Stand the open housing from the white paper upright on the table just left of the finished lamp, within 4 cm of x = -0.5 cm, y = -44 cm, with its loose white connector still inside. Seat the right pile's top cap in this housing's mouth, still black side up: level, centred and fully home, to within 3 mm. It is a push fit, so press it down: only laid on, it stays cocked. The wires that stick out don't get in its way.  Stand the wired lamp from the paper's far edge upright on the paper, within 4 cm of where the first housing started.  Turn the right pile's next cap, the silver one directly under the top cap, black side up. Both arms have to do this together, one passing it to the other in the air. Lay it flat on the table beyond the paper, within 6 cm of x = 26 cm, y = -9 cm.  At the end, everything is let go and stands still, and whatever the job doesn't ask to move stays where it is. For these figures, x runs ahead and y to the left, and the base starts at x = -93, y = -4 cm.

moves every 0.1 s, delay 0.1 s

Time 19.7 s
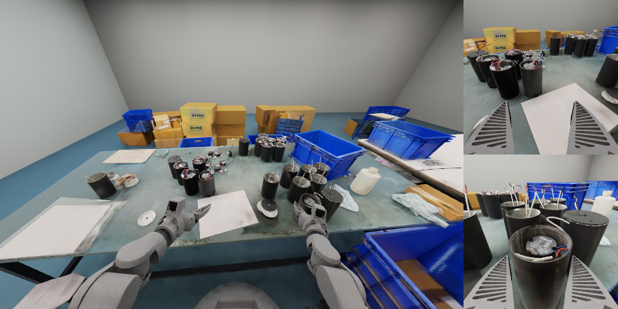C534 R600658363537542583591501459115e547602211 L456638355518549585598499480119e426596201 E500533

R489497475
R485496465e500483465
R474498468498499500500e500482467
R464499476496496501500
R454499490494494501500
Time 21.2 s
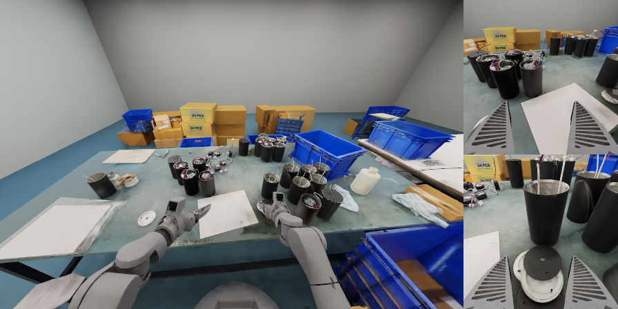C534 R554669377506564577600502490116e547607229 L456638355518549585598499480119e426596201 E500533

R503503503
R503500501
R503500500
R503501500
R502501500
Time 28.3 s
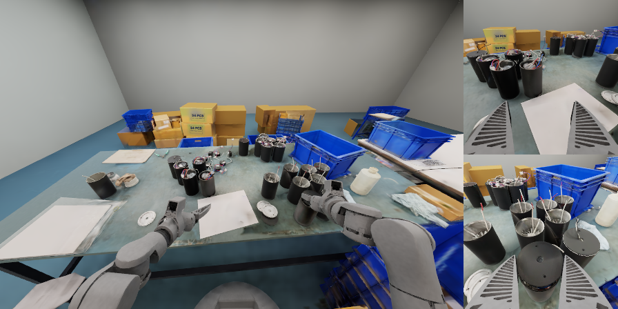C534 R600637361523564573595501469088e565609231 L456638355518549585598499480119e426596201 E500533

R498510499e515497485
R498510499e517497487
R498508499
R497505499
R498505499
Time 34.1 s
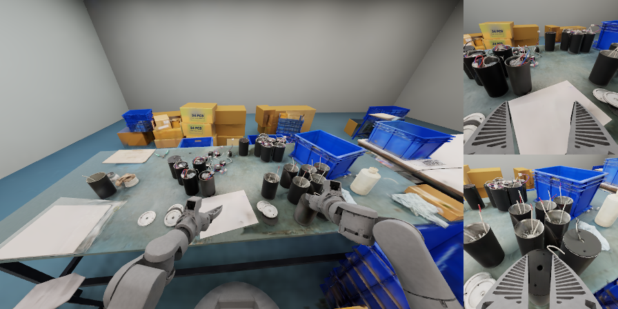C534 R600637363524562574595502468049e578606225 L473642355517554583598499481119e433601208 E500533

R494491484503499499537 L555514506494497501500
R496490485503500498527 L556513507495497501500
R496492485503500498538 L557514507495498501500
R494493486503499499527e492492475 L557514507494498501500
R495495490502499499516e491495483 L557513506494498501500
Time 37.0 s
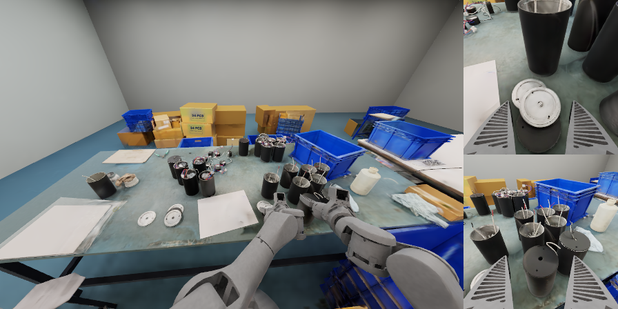C534 R596631353525556579595501469118e574602210 L554673370507576565600499491111e479597270 E500533

L500512506
L500510503
L501507501
L502505499
L502504499e496497509
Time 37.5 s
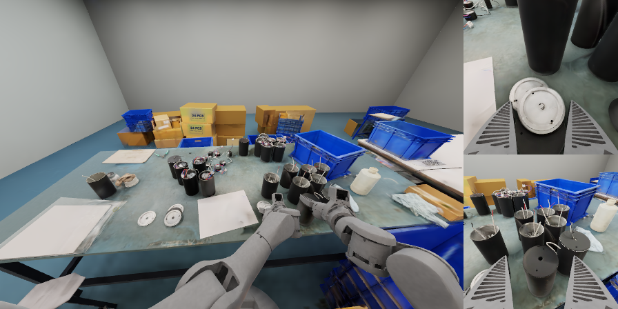C534 R596631353525556579595501469118e574602210 L554678372506576565600499491106e478595274 E500533

L501502499e496498508
L494500504
L498500501
hold
hold
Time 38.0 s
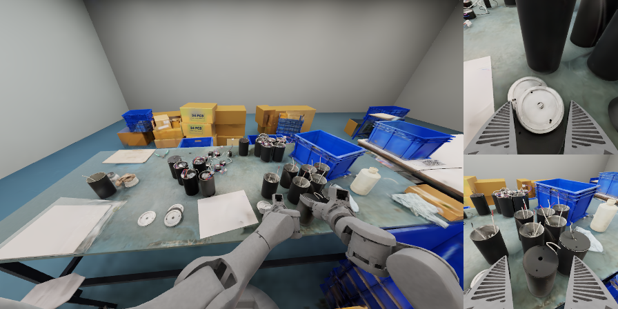C534 R596631353525556579595501469118e574602210 L555679372507576564600499491106e477594276 E500533

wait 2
L500501499499500500468
L500500499499500500468
L500500500499500500485
L500501500500500500486
L500495498500500500486
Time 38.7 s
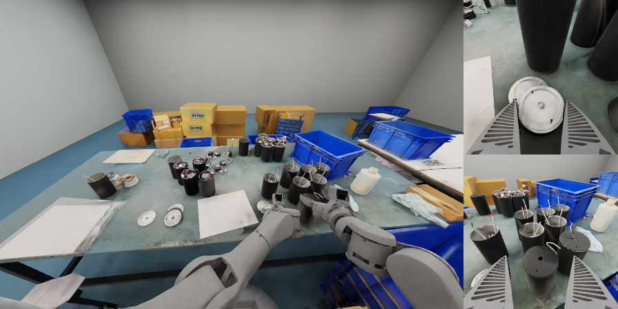C534 R596631353525556579595501469118e574602210 L555679372507576564600499491089e477594276 E500533

L499490497
L499481494e494505497
L499475491e494506494
L499478495
L500486495
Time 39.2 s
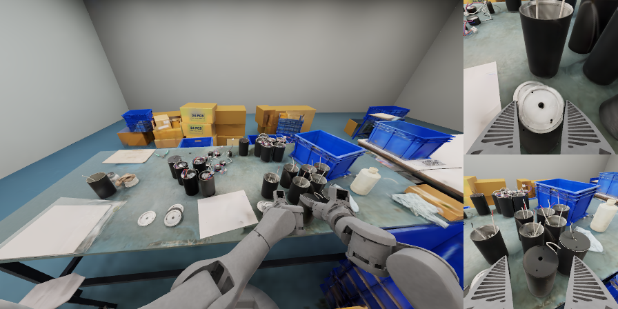C534 R596631353525556579595501469119e574602210 L554670370507576564600499491089e476596275 E500533

L500494496
L500499498
L499501499
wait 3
R493499503502498503500 L495497501501501496490
R485497506504496505500 L490493502502501492490
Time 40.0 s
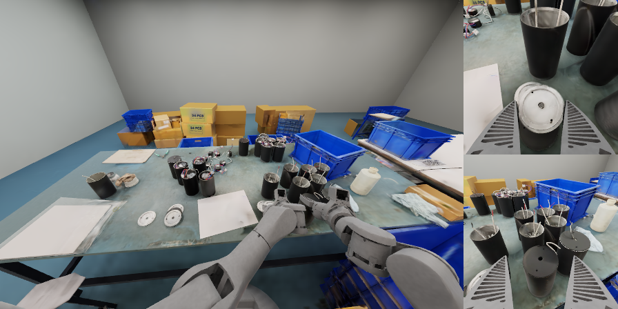C534 R596630354524556580595502470119e574602209 L554667370508576564600497491089e473597272 E500533

R469495512507492511500 L478487504504502483490
R455492518509489516500 L470480505506503476490
R448490520511487518500 L458478506508503473490
R446489521512486519500 L457476506509503471490e426513452
R446493519508487521500 L455475506509503471490e435503454
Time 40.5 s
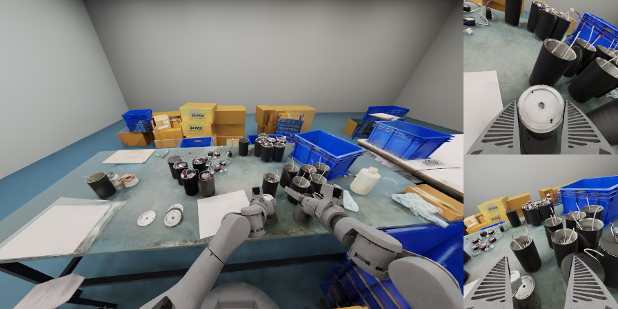C534 R575625363496544590595529490119e574601207 L543656373539559570590460483089e448607258 E500533

R447494518504489523500 L459475503508504470490
R451493516497493526500e483517534 L459475505508504470490
R454495513490496528500 L458476506508503470490
R458496512485497530500 L458477507508503470490
R460497510481498531500 L458477508508503471490
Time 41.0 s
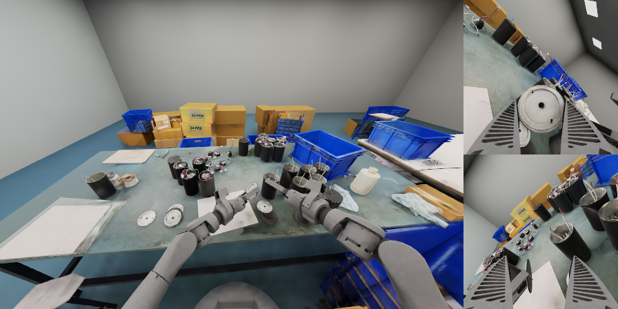C534 R550624369465540585572569498119e569606220 L523640376567516572553422468088e424606244 E500533

R460497510479498530500 L460477510507502472490
R458496511479498531500 L463476512507502473490
R459498511478498532500e514501532 L474482510506501481490
R461500510478498532500e520499523 L482488510504500489490
R470506508478499528500 L491492506502500495490
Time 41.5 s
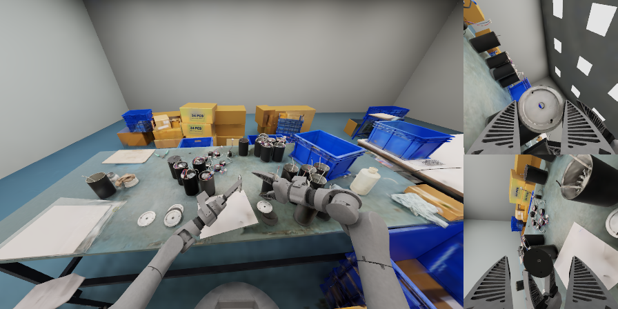C534 R527622372437541566525591468119e563610243 L507630379569477568513411456088e423605251 E500533

R469504508479499526500 L496496504
R476501506485499519500e513498511 L499498501
R487503504490499512500e518498505
R497504502495500505500
R501503501
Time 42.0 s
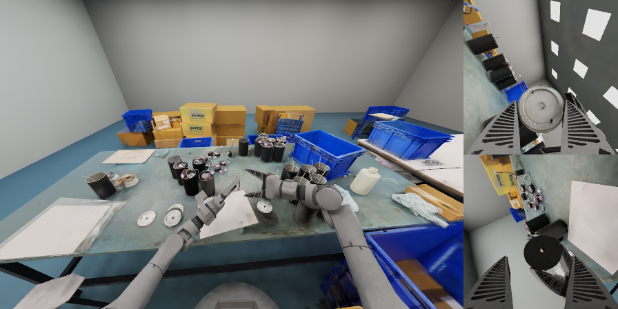C534 R515623374422532554495583444119e568609250 L505629380568474568511411455088e423604253 E500533

R500501499
R499502499
R499502499
R500502499
R500502499
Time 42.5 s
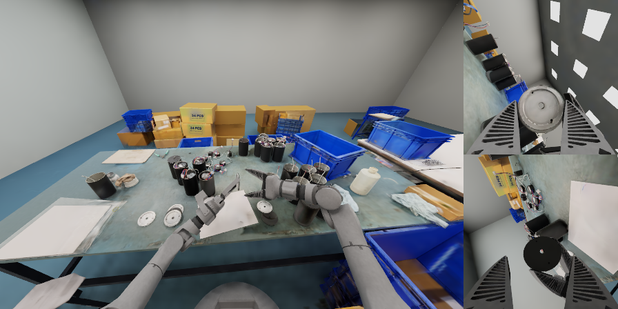C534 R515623375423532554495583444119e569609250 L505628380568474568511411455088e423604254 E500533

hold
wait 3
R497502501
R495503503
R490506507e513498502
R486507511e517497505
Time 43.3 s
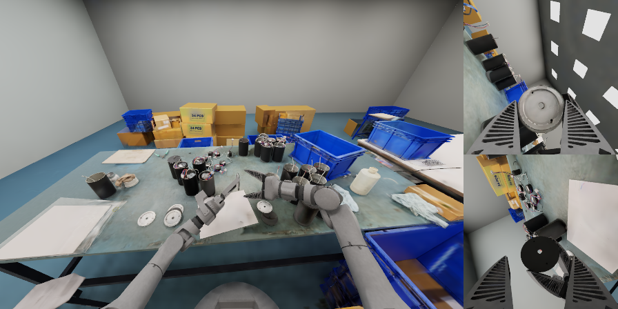C534 R513624375422532554494582443119e570609250 L505628380568474568511411455088e423604254 E500533

R492509510500500498496
R493506510
R493503509501500499491e513497507
R494501507501500500494e517496505
R501501506
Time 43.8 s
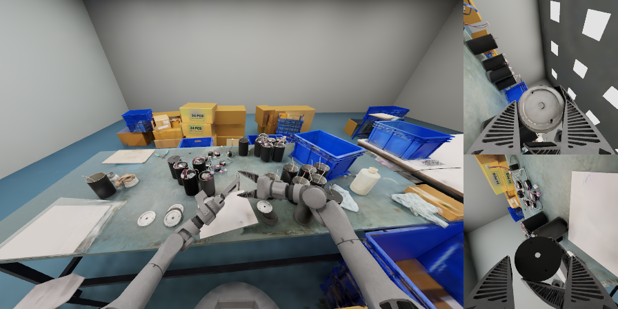C534 R506628378422532553495582443110e575608251 L505628380568474568511411455088e423604254 E500533

R500499505
R500498503500500500464
R500498502500500500464e514497501
R500499501500500499484e517496500
R502500500500500499485
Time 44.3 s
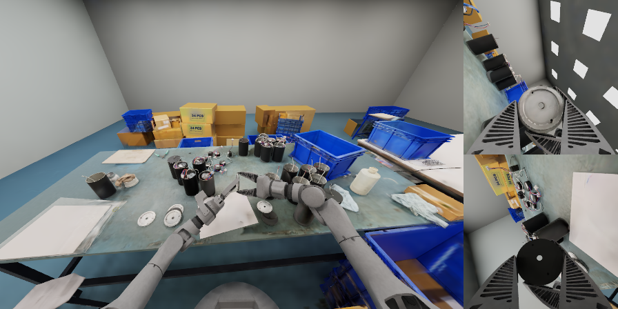C534 R506628380422532554495582443088e579607252 L505629380568474568511411455088e423604254 E500533

R501500500500499499485
R500499500501500499486
R500499500
R501500500
hold
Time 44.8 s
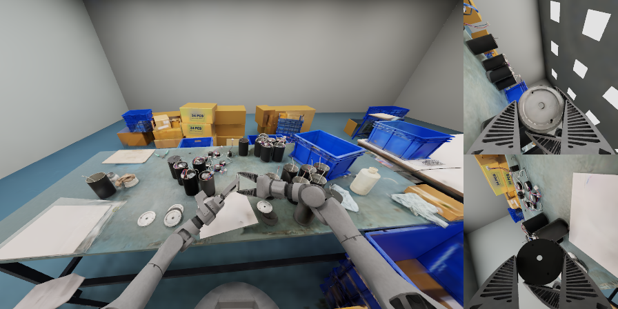C534 R506627379422533554495582443088e581607252 L505628380568474568511411455088e423604254 E500533

hold
L501500500500500500534
L501499500500500500534
L497501497500500500522
Re509497502 L494503494
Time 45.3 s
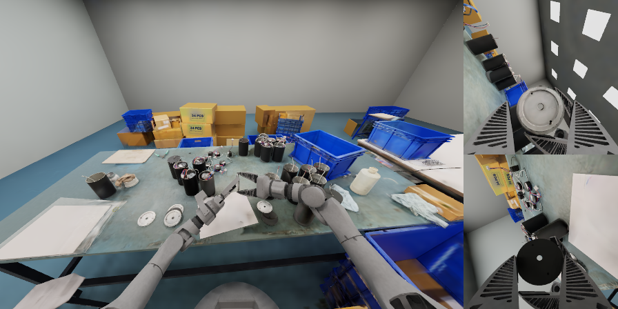C534 R506628379422533554496582443088e581607252 L505628380568474568511411455118e423604253 E500533

R500501504501498497490e512495508 L486506486
R501503508503497493490 L479508481
R502504518508494484490 L476513483497495507500
R501508523512490477490 L477515487495490514500
R504507532516488471490 L479514491492484521500
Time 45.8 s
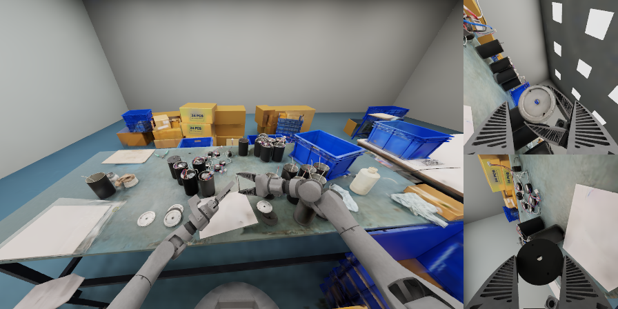C534 R507632383425542551513585450088e585604259 L496631375566480572519411458119e419604244 E500533

R506508536518487468490 L482516496490480527500
R506506539518486467490 L483512497490479528500
R505506539518486467490 L481511499491479528500
R505511541518487468490 L483509500491479527500
R504517542517487470490 L482508503491478527500e535512496
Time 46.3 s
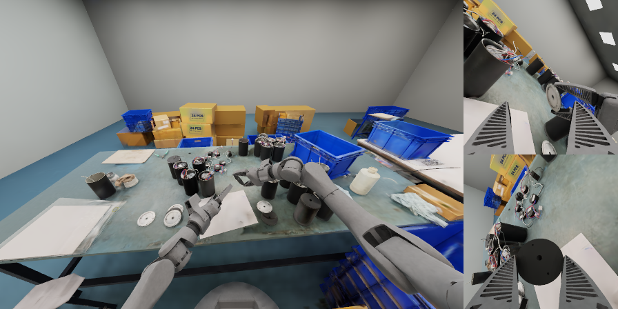C534 R509642399446566552570570485088e585596281 L486639376534521592570430490119e421603223 E500533

R501527542516487472490 L482508508491479527500e542516512
R501534544515488473490 L483510513491480525500
R500539543514489474490 L482511522492482524500
R500538545515489475490 L482515527492483523500
R498535539512491480490 L483515529493484521500
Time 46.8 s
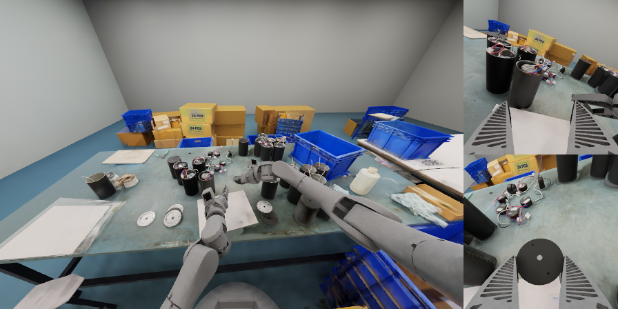C533 R513664419471573561596523517088e574589294 L474646381483542589591471530119e441609233 E500533

R497531533510493484490 L486514530493485520500e553497551
R496524521506496492490 L492509523495490514500e544494536
R494517510503499498490 L501508514496494507500
R496512505 L498504506498497504500
R495508503 L499499504
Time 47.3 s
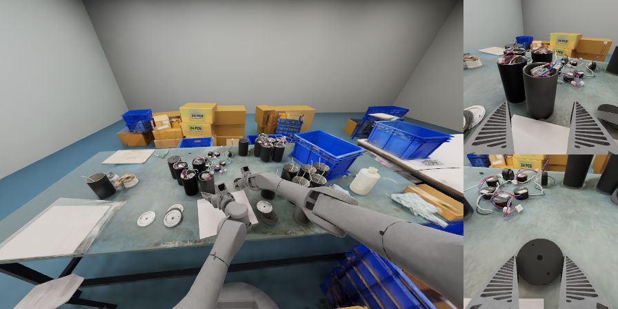C534 R513680429481571567596502526088e558586299 L469652391456542579587498549119e459608253 E500533

R497503503 L498499501
R497500502 L498500500e508499495
R498499501 L497500500e507500495
R498499501 L501503498
R498499501
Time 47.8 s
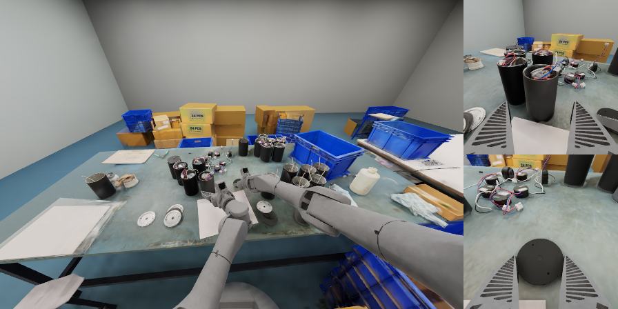C533 R513681430481571568597501526088e555586299 L468652392455542579587498550119e461608253 E500533

R498499501
R498499501
R498499501
R498499501
R498499501
R498499501
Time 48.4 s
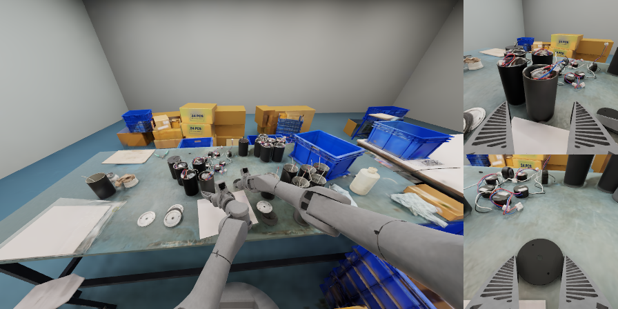C533 R513681430481571568597501526088e555586299 L468652392455542579587499550119e461608253 E500533

R498499501
R498499501500499501525 L496504506
R498499501500499501525 L492507513
R500493499500499500518 L487508524
R500487497 L483509532
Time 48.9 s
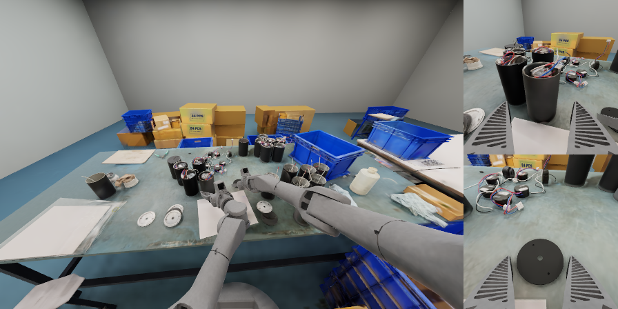C533 R512681430480571568596502527110e557586299 L466655395455542579587500549119e460607256 E500533

R507479487501500500500 L482506534
R511472478 L484503534
R515469462503502501500 L487500528
R513483471503502501500 L493496516
R514485461503501501500 L494497514
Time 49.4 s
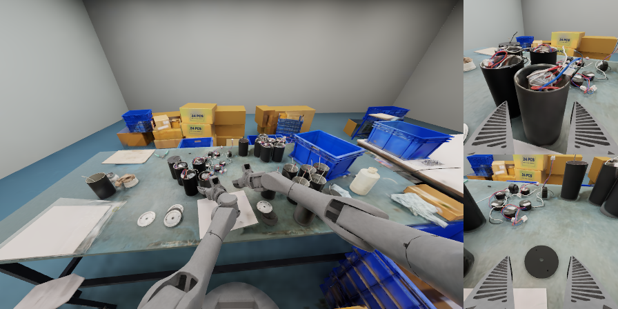C533 R514665422480567572597501526111e575591291 L458659408455542579587500549119e457605267 E500533

R520469452506502501500 L495499512
R524465441507502501500e548513444 L495497510
R533468443506503502500e546506442 L498497506
R537474442505502501500 L499497504
R544475448505502501500 L500497502
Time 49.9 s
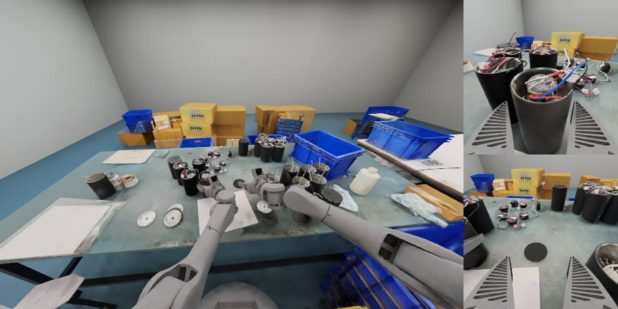C533 R526646399482557580598501521111e597594270 L456659411455542579587500549119e456604271 E500533

R550474452505502501500 L500498502
R552475454505502501500 L500498502
R549477455504502501500e547451449 L500498502
R535488464502501500500e530461462 L499498501
R519504468499500500500
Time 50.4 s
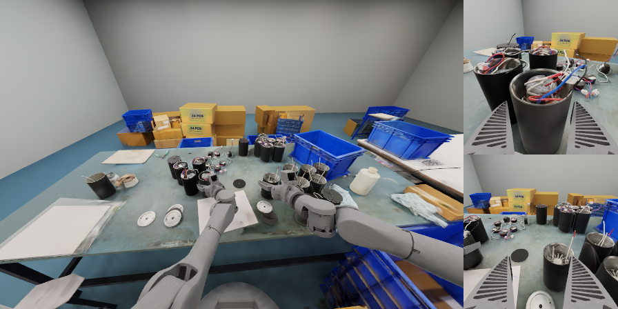C533 R552628379485545588599501516111e622578247 L456658412455542579587499549119e456603271 E500533

R509505483
R502505492
R499502497
R498500499
hold
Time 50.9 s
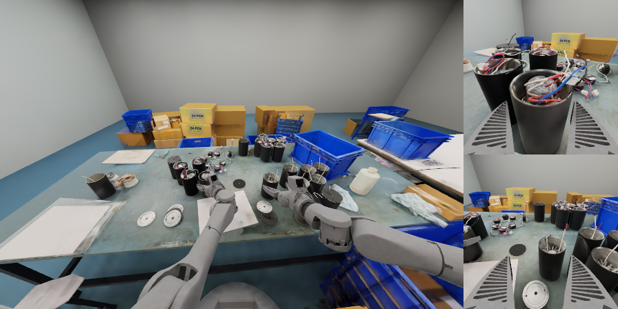C533 R554629375485546588599501516111e626571242 L456658412455542579587499550119e456603271 E500533

hold
hold
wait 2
L500500500500500501460
L500500500500500501460
L500500500500500500460
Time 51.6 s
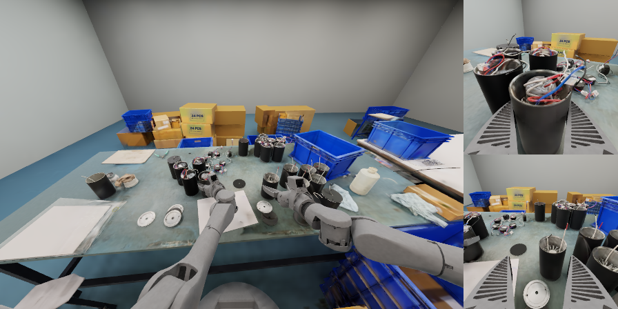C533 R554629375485546587599502516111e626571242 L456658412455541579587499550103e456603271 E500533

L500500500500500500460
L501496499499500501460
L501492498
L503482497
L505475496
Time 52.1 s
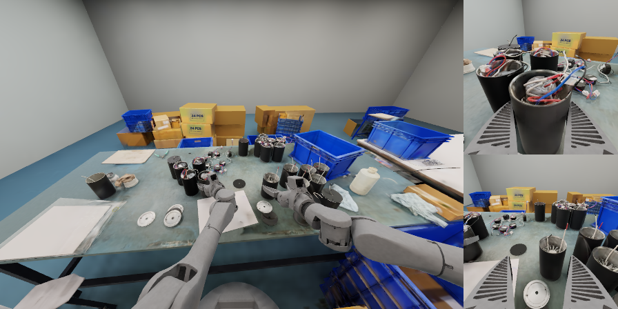C533 R554629375485546587599502516111e626571242 L456656411455542578587500550103e456604270 E500533

L505478497
L503485498
L502491500
L502495500
L502496500
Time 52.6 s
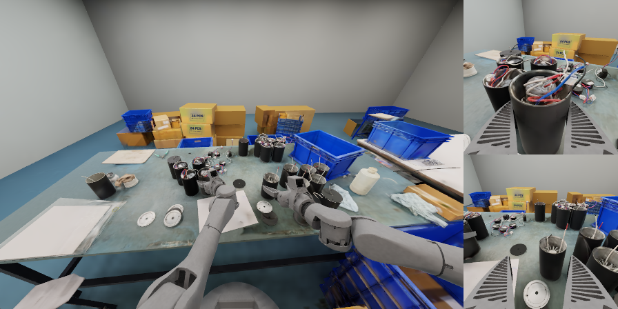C533 R554629375485546587599502516111e626571242 L457650410455542578587500550103e456604268 E500533

L502496501
L501496501
L501497501
L501497501
L501498501
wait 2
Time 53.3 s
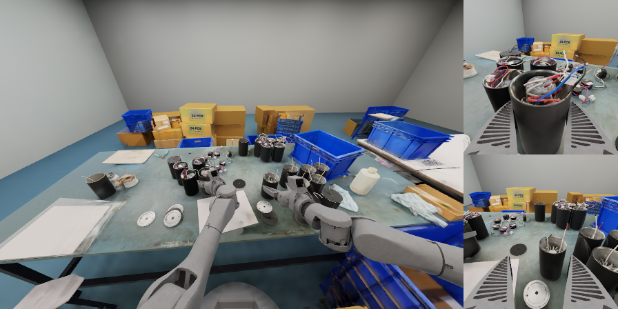C533 R554629375485546587599502516111e626571242 L457649410455542579587500550103e456605267 E500533

hold
L508500495501504500490
L516500490501507500490
L531505478499515500490
L544505469499522500490
L550508461499525500490
L551510459499525500490
